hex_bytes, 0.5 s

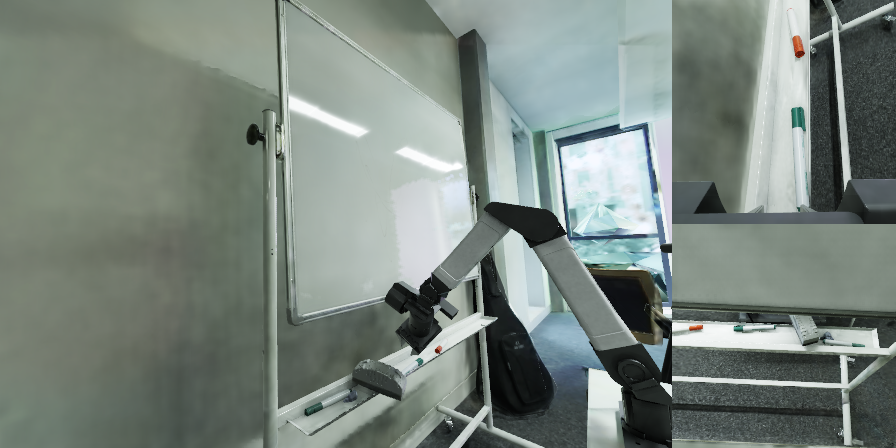R 199 290 809, 15 58 80, 60 59 -55, 31. Camera 392, 0 -10 100, 100 3 0

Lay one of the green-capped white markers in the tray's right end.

824845A7871282C7048E8
